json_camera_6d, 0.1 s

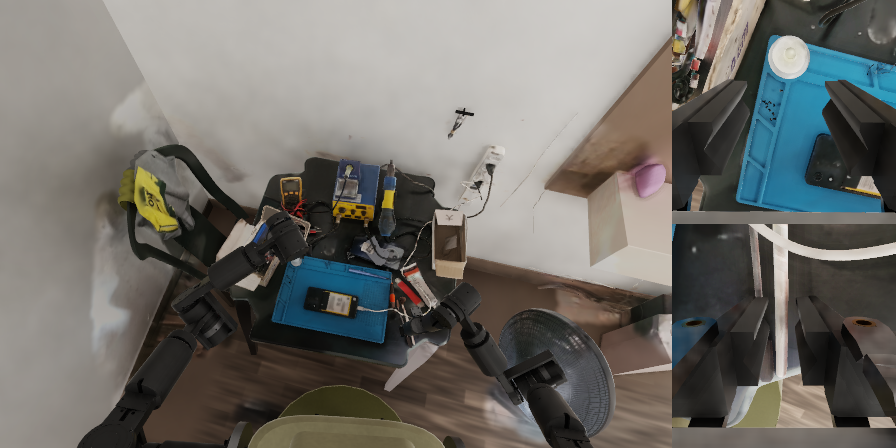R 232 325 1224, -4 34 94, 98 -17 10, 16. L -135 95 1223, -1 30 95, 100 -3 2, 46. Camera 1257, 1 -46 -89
{"right": {"position": [0.232, 0.325, 1.224], "rotation": [-0.193, -0.927, 0.321, 0.980, -0.168, 0.105], "gripper": 0.016}, "left": {"position": [-0.135, 0.095, 1.223], "rotation": [-0.031, -0.953, 0.301, 0.999, -0.026, 0.021], "gripper": 0.046}}

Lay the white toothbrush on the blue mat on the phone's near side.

{"right": {"position": [0.232, 0.326, 1.226], "rotation": [-0.191, -0.928, 0.321, 0.981, -0.165, 0.106], "gripper": 0.005}, "left": {"position": [-0.128, 0.098, 1.221], "rotation": [-0.027, -0.951, 0.306, 1.000, -0.025, 0.012], "gripper": 0.047}}
